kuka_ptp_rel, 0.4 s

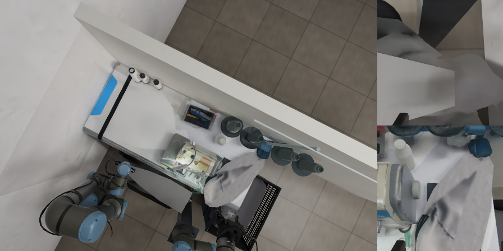R joints -74 -54 -112 -77 83 15, 374 -368 574, 48 -1 -88, -1 -100 1, 88. L joints -79 -101 -160 -19 103 191, 209 276 91, -22 21 -95, 4 98 21, 88. Camera 621 -26 1615, 4 2 -100, 46 -89 0

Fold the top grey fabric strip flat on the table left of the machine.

L: PTP_REL {A1 0.10, A2 0.33, A3 -0.09, A4 -0.13, A5 -0.08, A6 0.18}
L: GRIP(87.6)
